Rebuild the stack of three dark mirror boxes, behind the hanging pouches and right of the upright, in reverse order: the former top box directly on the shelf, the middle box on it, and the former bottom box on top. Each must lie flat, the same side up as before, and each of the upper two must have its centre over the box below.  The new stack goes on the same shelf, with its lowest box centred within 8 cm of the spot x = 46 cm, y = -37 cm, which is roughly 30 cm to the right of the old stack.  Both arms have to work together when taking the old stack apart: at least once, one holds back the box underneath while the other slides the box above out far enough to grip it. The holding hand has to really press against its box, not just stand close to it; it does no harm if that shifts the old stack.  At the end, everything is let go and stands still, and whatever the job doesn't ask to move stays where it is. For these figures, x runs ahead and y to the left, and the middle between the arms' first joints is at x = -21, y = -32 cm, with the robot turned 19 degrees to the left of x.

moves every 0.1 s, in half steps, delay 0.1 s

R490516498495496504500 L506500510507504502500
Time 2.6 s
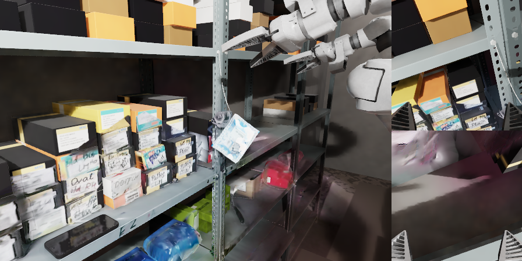C514 R611507559428537558431467436119e737523532 L531499443429539559570528565119e626503333

R481530496492492509500 L511500519515510503500
R461560491483486520493e531574432 L525496542532522504500
R444586487475480526493e527602411 L538492560545532507500
R439600486468478530477 L546488573552540506500
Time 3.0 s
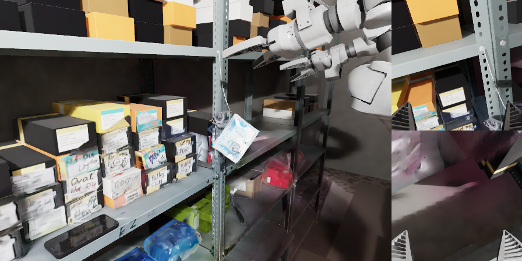C514 R604517557419535547441454434114e740532524 L534501449437530572578517561119e621519333

R432598482463478534481 L549486579557542502500
R430586476462482535472 L548490585553542497485
R429574471463486537481 L545496588547542494485
R431566462470494536471 L540512597533540493482
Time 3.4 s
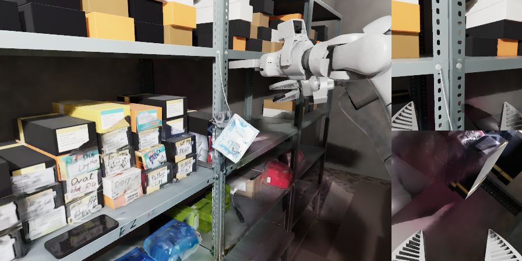C514 R588538551406524525465426443075e739552507 L543504468464502593593495536107e608556342

R436562452472498535480 L537528602520536493489
R437564435472498532470 L531544608504528499483
R440574435474498528480 L526552609493522504488
R438576432475496523473 L523558611482516513483e383470504
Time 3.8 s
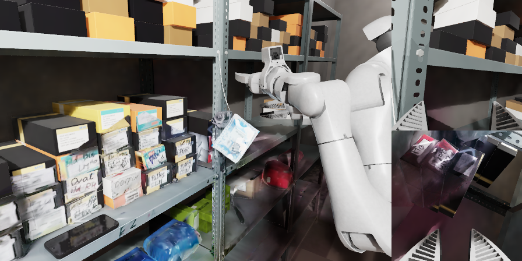C514 R574554538402507518486409460032e734563493 L550513490488494599599488512082e590574358

R434578435477496522482 L519564612476510518489e361434494
R424574441477498519483e433564455 L520560611471506525483
R415572446475500516492 L521552608467504533488
R403554459475502513500 L523528593470504539483
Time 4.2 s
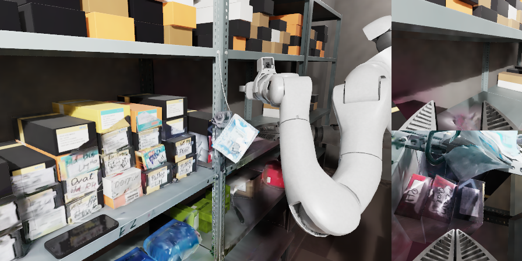C514 R560572521401497514500402479000e724574483 L556527514495512599600500505057e562560361

R393544470477502509500 L517504580474502540488
R398526484481504506500 L513478562483500538483e391296576
R407516492484506503500 L508458553487498540489e398364621
R436504499488504502500 L519434550491498545483e399390659
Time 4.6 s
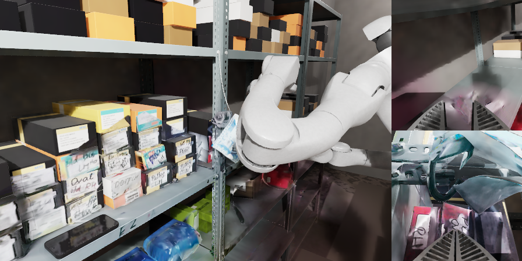C514 R540582513401495516505400495000e706584476 L562533528496528596598519499032e535527372

R460498502494502502500 L535420551493500550488e408378685
R481498503 L543410545494500555486e436334669
R491498502 L544404539495500556491e479272627
L529408528496494554494e526234575
